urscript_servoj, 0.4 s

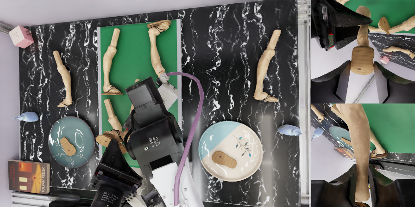R joints 23 128 128 -75 -27 61, 387 -22 195, 5 52 -85, -54 -70 -46, 20. L joints -58 106 106 -58 -31 76, 336 3 267, 68 -10 -72, -58 53 -62, 42. Camera 453 -198 705, -1 20 -98, -1 -98 -20
servoj([0.4074, 2.2293, 2.2424, -1.3051, -0.4671, 1.0679]) # right
rq_move(196) # right
servoj([-1.0089, 1.8448, 1.8480, -1.0209, -0.5433, 1.3306]) # left
rq_move(132) # left

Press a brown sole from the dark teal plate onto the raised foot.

servoj([0.4072, 2.2327, 2.2499, -1.3229, -0.4692, 1.0644]) # right
rq_move(255) # right
servoj([-0.9823, 1.8698, 1.8266, -0.9686, -0.5218, 1.3572]) # left
rq_move(255) # left
